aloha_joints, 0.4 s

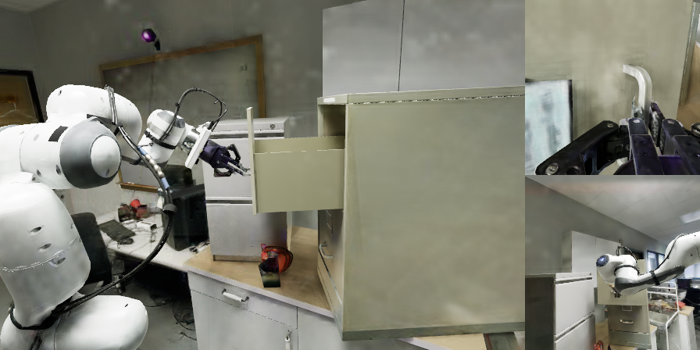R joints 30 -11 -6 -112 -60 101 4, 566 13 535, 42 -71 -56, -32 46 -83, 12. Camera -177 -554 752, 81 53 -24, 54 -84 -5
[0.522, -0.198, -0.108, -1.963, -1.039, 1.769, 0.070, 0.14]

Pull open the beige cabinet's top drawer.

[0.549, -0.232, -0.069, -1.996, -1.024, 1.756, 0.115, 0.00]
